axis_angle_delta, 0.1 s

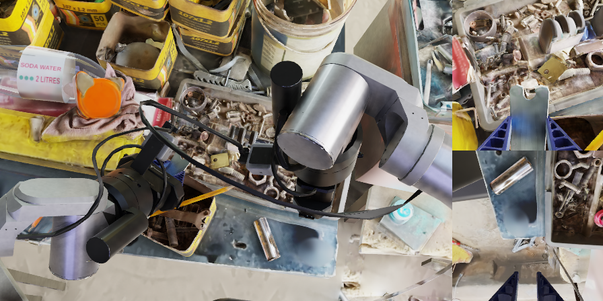R 335 -111 206, -10 -6 -99, 98 -16 -9, 19. L 384 139 127, 60 -31 -74, -46 -89 -1, 33. Camera 130 13 949, 34 4 -94, 12 -99 0

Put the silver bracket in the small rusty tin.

right position: 0.0 0.0 0.0; rotation: -0.09 -0.96 -0.25 0.1; gripper: 2.0
left position: -0.1 0.0 -0.6; rotation: 0.10 0.86 -0.50 0.4; gripper: 2.8
